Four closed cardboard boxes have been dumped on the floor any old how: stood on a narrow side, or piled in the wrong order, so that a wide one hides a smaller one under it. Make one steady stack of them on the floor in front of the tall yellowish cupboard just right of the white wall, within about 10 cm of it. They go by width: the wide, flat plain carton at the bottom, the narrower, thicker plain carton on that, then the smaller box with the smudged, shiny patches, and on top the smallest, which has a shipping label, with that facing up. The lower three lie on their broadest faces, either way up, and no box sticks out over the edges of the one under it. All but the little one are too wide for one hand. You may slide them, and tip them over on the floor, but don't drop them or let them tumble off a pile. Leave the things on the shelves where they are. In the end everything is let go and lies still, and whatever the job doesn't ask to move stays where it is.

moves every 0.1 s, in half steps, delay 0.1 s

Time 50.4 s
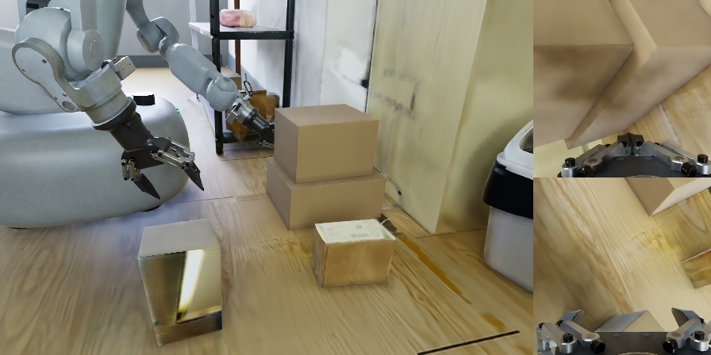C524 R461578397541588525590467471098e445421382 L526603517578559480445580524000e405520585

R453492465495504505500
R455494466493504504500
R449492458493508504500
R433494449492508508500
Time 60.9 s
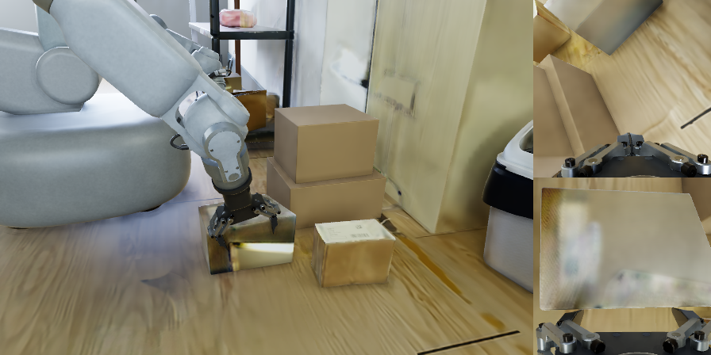C524 R493610412515592536593475526098e419475376 L482596496537578449416551518000e393518598

R481498557506500500500 L475492471490506508500e489508487
R477500564506500500500 L470490465489506512500
R479498557 L477490471492506508500
R475500562506500502500 L483492477493504504500
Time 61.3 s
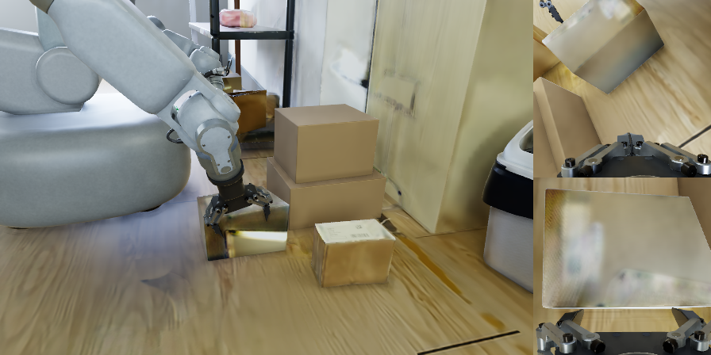C524 R490610423516591539593473525098e418475376 L477594490530576442414548519000e392519596

R476500566506502500500 L483494479492504506500
R478500560508500500500 L484494481494504507500
R478500552506500502500e484516504 L491496487495504503500
R484500545504500499500e484516504 L494498490495502503500
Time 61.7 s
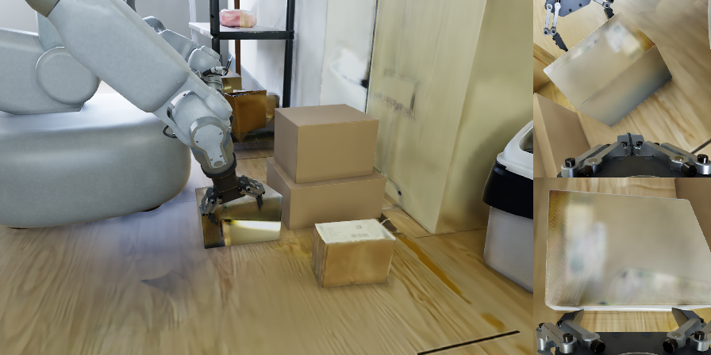C524 R486610432516590541593473523098e417477376 L474593486525574438413546519000e392519596

R485498550 L496498493
R488498538504500499500 L494500492498502501500
R490498529 L492500492
R490500522504500501500 L495500495
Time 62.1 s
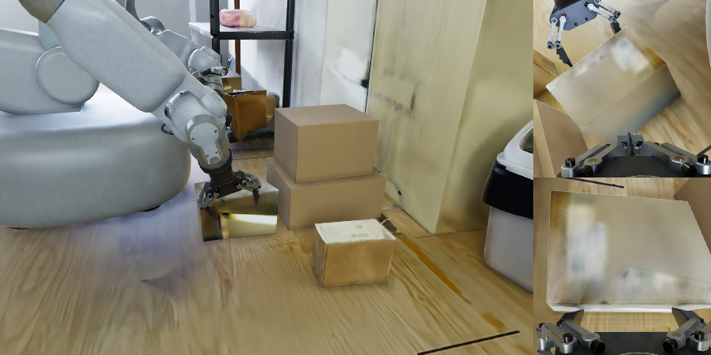C524 R484610439517588543593471522098e415479377 L473592485524573437413545519000e392519596

R491500520 L497500495
R491502518 L499500498
R491500518504500501500 L499502498
R491500518
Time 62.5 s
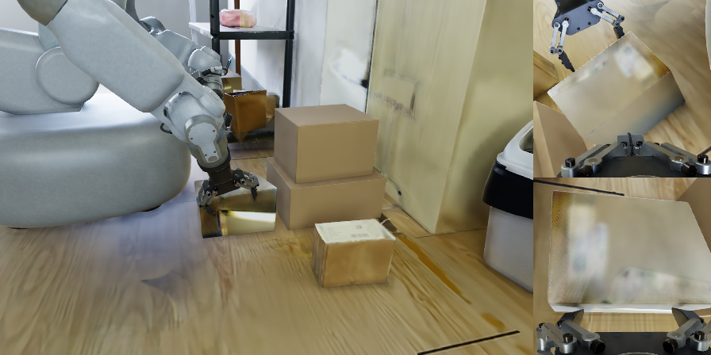C524 R483610442517588545593471522098e414479377 L473592485524573437413545519000e392519596

R493500517504500499500
R495500513
R494500507
R495500503
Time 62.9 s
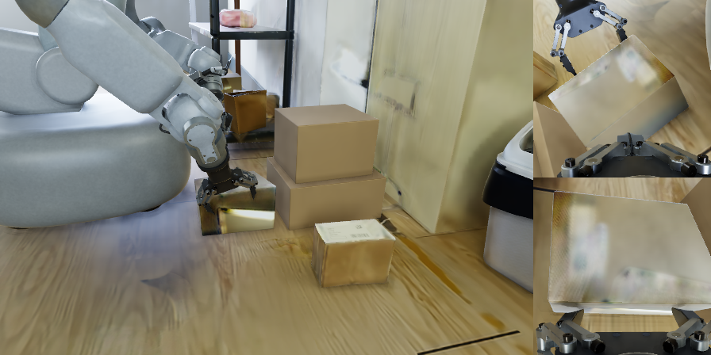C524 R483610444517587546593470521098e414480377 L473593485524573437413545519000e392520595

R495500503
hold
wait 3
R500500500498500499500 L502520494498500501500
R500500500494500500500 L503542488
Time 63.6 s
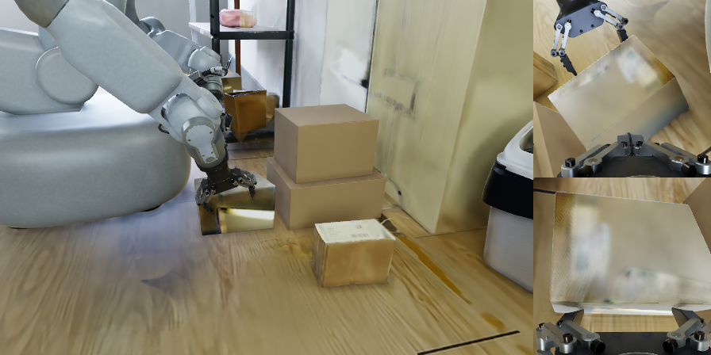C524 R482610445517587546593470521098e414480377 L473593484524573436413545519000e392520594

L506560485498498501500
L505564483
L506556477
L508546471
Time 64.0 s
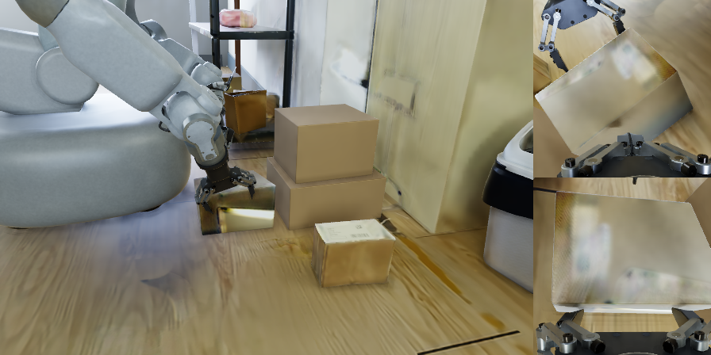C524 R482610445517588545593471522098e414480377 L474604480524572435412545518000e394522588

R501500502 L509526465
R500500506 L511514468
R498500516 L513504473
R492500529 L511498472
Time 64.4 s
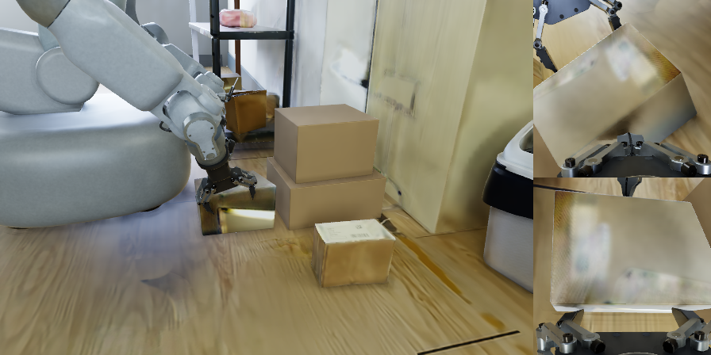C524 R483610444518589542593471522098e414479377 L476609474523573436412544518000e396523583

R489478532 L506474477
R487458532506498502500 L503452480
R490444529508498500500 L503432480493502496500e508490523
R496440524506498500500 L507422475493502496500e512490524
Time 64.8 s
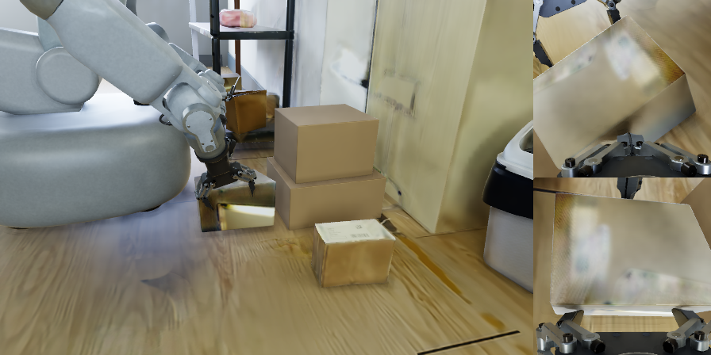C524 R482605445518589542593471522098e415476376 L476605475523574437411543518000e397523583

R494460523 L504444476495502497500
R494482523 L503462474493502496500
R489494526 L500476477495502497500
R490494524 L502478478495502497500
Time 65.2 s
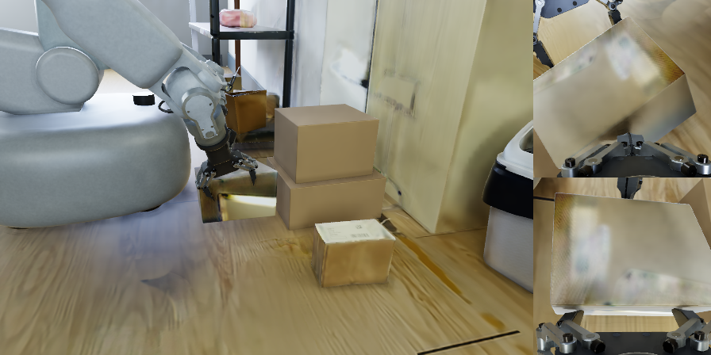C524 R483601445518589542593471522098e416470374 L476601474524574437412543518000e398522586

R490494524 L502478478495502497500
R489494526 L502478478495502497500
R489494526 L502478478495502497500
R490494524 L502478478495502497500
R490494524 L502478478495502497500
R490494524 L502478478495502497500
R489494526 L502478478495502497500
R489494526 L502478478495502497500
R490494524 L502478478495502497500
R486476521506498502500 L498460477493502494500
R483458518508498502500 L492442477494502492500
R478428513508496502500 L486410474495502488500
R473408509508496500500 L481390470495502486500
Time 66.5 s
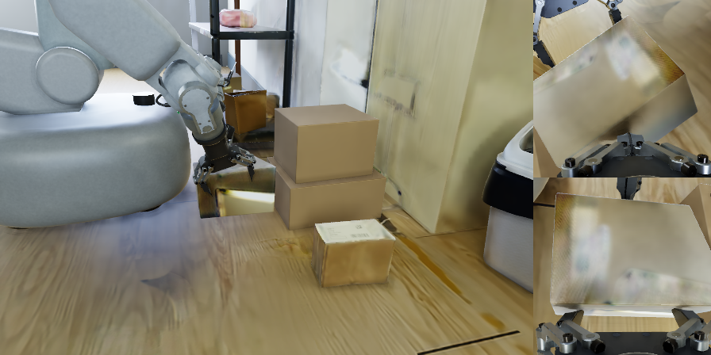C524 R481594444518588544594471521098e420461373 L475595474526573437413546517000e396521588

R475408508508494500500 L480388468494504484500
R475418508506492502500 L477398469493504486500
R475418508506492502500 L477402469495504486500
R471416507505492503500 L475400469495504486500
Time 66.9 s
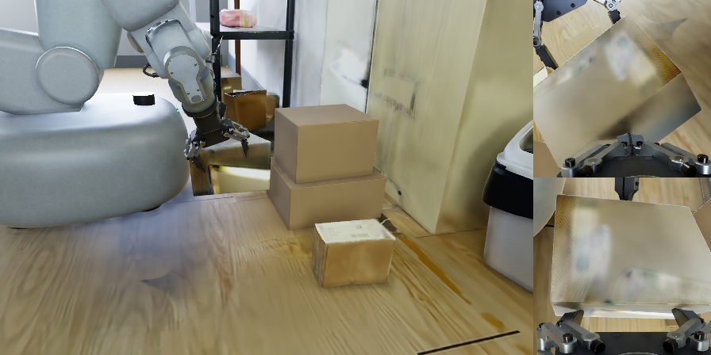C524 R478578443518586547593469520098e433433376 L472578473532571437417553517000e394520592

R473410507505494503500 L479392470496504484500
R479406511508494502500 L486388474496502482500
R490410514508494502500 L495390478499502481500
R497414518507496504500 L503394482499504481500e501504490
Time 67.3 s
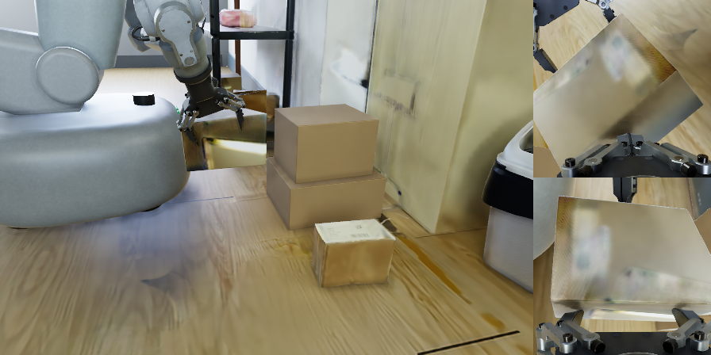C524 R477561442516585550593470522098e443410386 L470561471539569439422560518000e394520594

R512418526508496502500 L518398488499504479500e502506484
R520420526510494503500 L525402490499502479500
R535424534510496503500 L540408498502500478500
R547428535510496501500 L549408501502500476500
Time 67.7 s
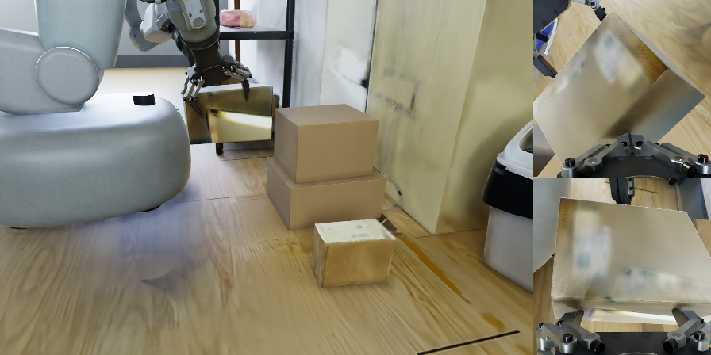C524 R482546444514584553593471522098e442398392 L476546473548566442431569521000e397519593

R557434542510494501500 L559416505504500476500e524500481
R565438544510494501500 L564420509504500476500e520504478
R566446546511494499500 L566432509502500478500
R563456545511494499500e499516487 L561440510504500478500
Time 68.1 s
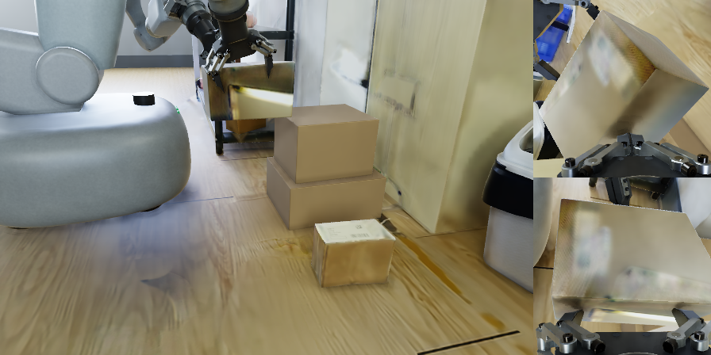C524 R495535448512582557593470523098e442395394 L488535477558561446441577524000e402518592

R545466541508496500500e495522480 L548456504503500482500
R548472544508496500500 L550462507505500483500e513500489
R556474548510496501500 L559466513506500479500e511500488
R547480543510496501500e514536485 L547470508502498484500
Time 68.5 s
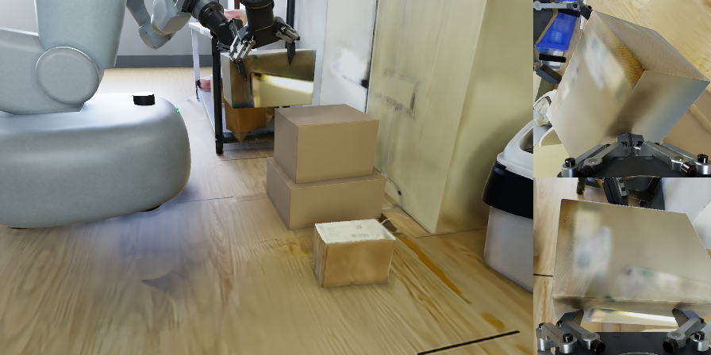C524 R506531453511580559593471523098e444398393 L499529482565557450450582528000e405517592

R548486544510496501500e517544482 L549480509505498483500
R556490548510496501500 L559484513508498479500
R548490546509496498500 L549486509505500483500
R548496546508494500500 L547492510505500483500
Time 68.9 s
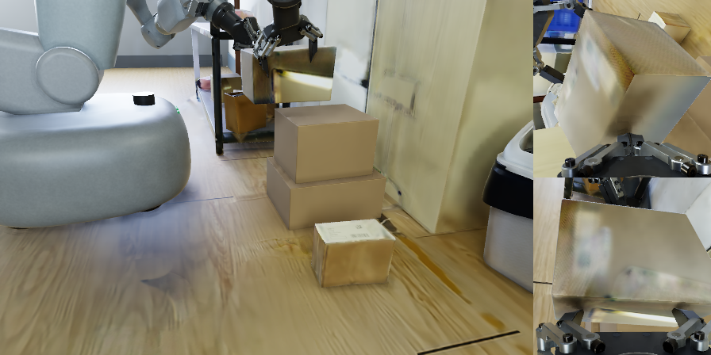C524 R517530458510579561592470523098e450405392 L510528486573552455458585530000e407516592

R553502549510494501500e545542510 L554498516507498481500
R549500548508494500500e537540508 L548500513507498483500
R549502548508496500500 L550504513507498483500
R555506550508496500500 L554508514508498479500
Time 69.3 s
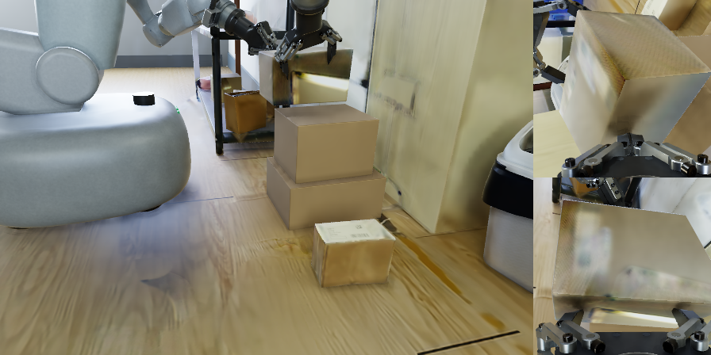C524 R527533463509577564593470523098e458412396 L521530492579546460466588534000e409515593

R548506546508494500500 L549508511507498483500
R543510542506494500500e539538525 L541512509506498485500
R541514540506496500500e534542519 L538510504504500485500
R535512538506496500500 L535510501504500486500
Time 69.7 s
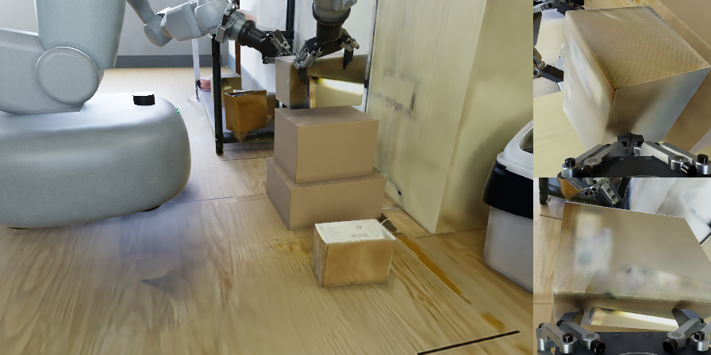C524 R537537468508575566592470523098e466418401 L530535497585539466474589538000e409515593

R521514530504496499500 L519514492503500490500
R508516523 L505516487
R499518518e505528497 L498514483
R499512518e503530490 L498508483
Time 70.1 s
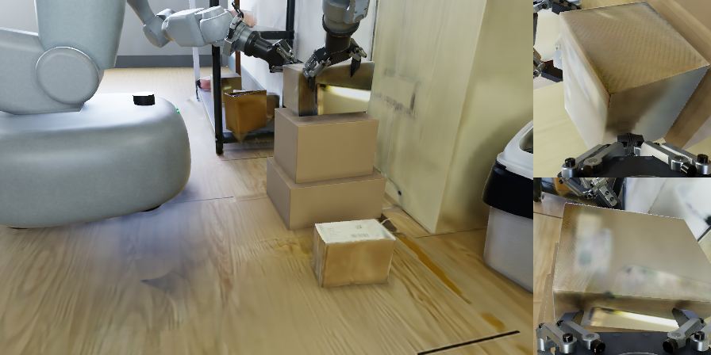C524 R540542470507575566592469524098e470422403 L533540499587537468476589539000e409515592

R499506518 L499502481
R498506516 L497500479
R496506515 L495500478
R496508515 L493504480
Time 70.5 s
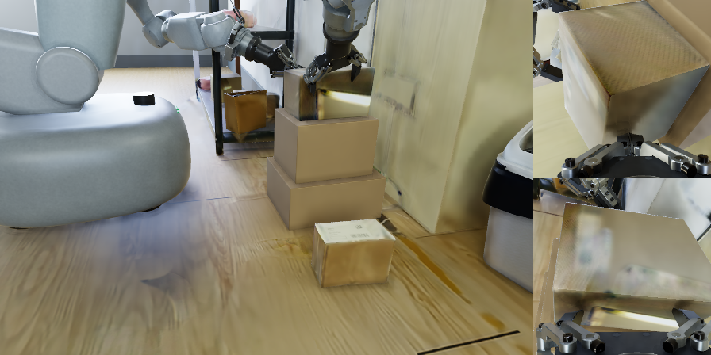C524 R541544470508574567592469524098e470426402 L534542499587537468477589539000e408516591

R493510517e500522494 L493506480
R494506515e498520491 L493504480
R492500516 L491502479
R490498514 L489500479
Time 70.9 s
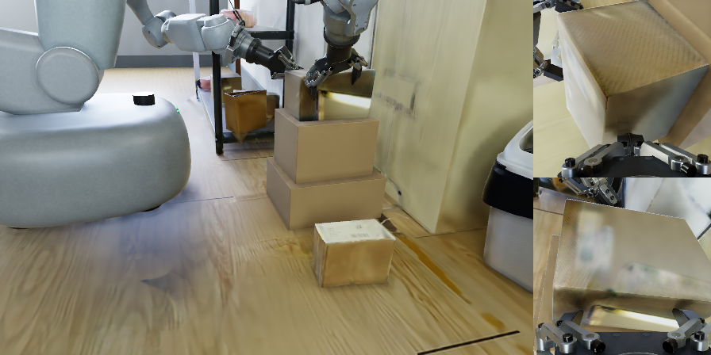C524 R541545471508574567592468524099e470428401 L535543499588536468478589539000e408516591

R490498514 L489500479
R490498514 L491500479
R490498514 L491500479
R490498514 L491500479
R490498514 L491500479
R490498514 L491500479
R490498514 L491500479
R490498516 L491500479
R492498516 L491500479
R490498516 L491500479
R494498509 L493500488
R498498501 L497500497
R502500492 L496500507
R505500483 L495500517
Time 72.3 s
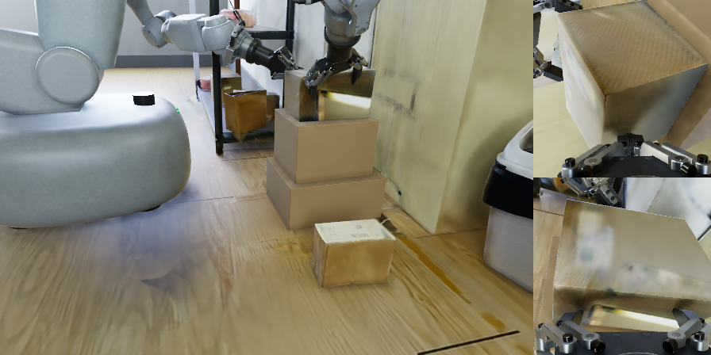C524 R541545470507573568592469525099e470429401 L534543499587536466478589539000e408516592

R507496473e488518482 L493496519
R509488465e482518475 L493492517
R499486448502514499500 L493490511
R488490437502526499500 L493490511
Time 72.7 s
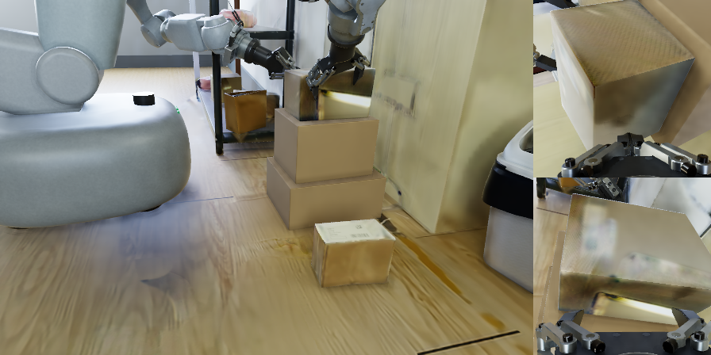C524 R542543464509573567592468523098e465431396 L533543502587536466478589539000e406515595

R466500431504534501500 L486492515
R455506434504538501500 L479492517501500498500
R465506460504524501500 L486494513
R464504464504524499500 L482492512501500496500
